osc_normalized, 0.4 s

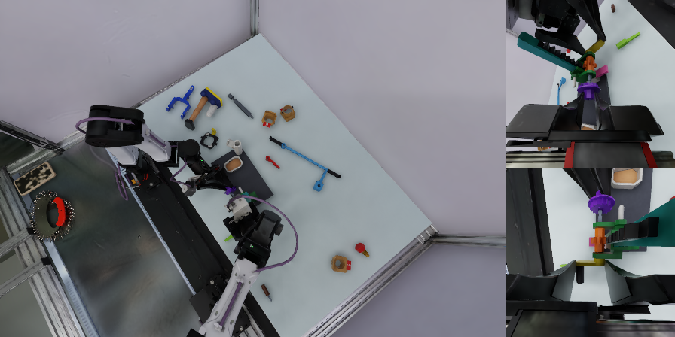R 211 -104 82, 0 69 -72, 100 -5 -4, 60. L 233 23 76, 12 -98 -18, -70 4 -71, 20. Camera 217 -169 955, 15 21 -97, 81 -59 0

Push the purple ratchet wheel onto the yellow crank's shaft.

[0.000, 0.000, 0.000, 0.000, 0.000, 0.000, -0.12, 0.005, -0.013, 0.000, 0.015, 0.019, 0.002, 0.85]
